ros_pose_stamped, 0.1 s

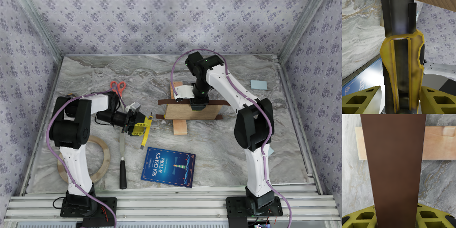R 378 -96 126, 0 13 -99, 100 6 0, 22. L 292 103 89, -21 -93 -29, 24 -34 91, 36. Camera -144 3 971, 49 0 -87, 0 -100 0
right_pose: {position: {x: 0.3775, y: -0.0964, z: 0.1261}, orientation: {x: -0.684, y: -0.726, z: -0.048, w: 0.047}}
right_gripper: {position: 0.0220}
left_pose: {position: {x: 0.2919, y: 0.1025, z: 0.0891}, orientation: {x: 0.802, y: 0.037, z: -0.156, w: 0.575}}
left_gripper: {position: 0.0355}

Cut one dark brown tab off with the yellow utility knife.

right_pose: {position: {x: 0.3767, y: -0.0973, z: 0.1231}, orientation: {x: -0.686, y: -0.725, z: -0.039, w: 0.049}}
right_gripper: {position: 0.0000}
left_pose: {position: {x: 0.2978, y: 0.0778, z: 0.1084}, orientation: {x: 0.779, y: 0.037, z: -0.146, w: 0.609}}
left_gripper: {position: 0.0000}
